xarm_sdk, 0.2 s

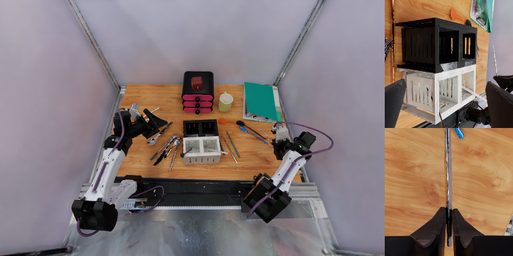R 173 -408 110, 60 3 -80, 25 -96 15, 5. L 259 175 235, 69 -59 -42, 0 -58 81, 84. Camera -183 6 943, 52 2 -86, 0 -100 -2
right.set_servo_cartesian([172.7, -407.6, 110.1, 169.8, -35.3, 20.7])
right.set_gripper_position(51)
left.set_servo_cartesian([258.6, 174.8, 234.7, 117.6, -23.6, 37.8])
left.set_gripper_position(850)

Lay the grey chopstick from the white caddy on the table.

right.set_servo_cartesian([191.3, -432.1, 100.3, 172.8, -42.1, 12.8])
right.set_gripper_position(0)
left.set_servo_cartesian([258.7, 174.8, 234.8, 117.6, -23.6, 37.8])
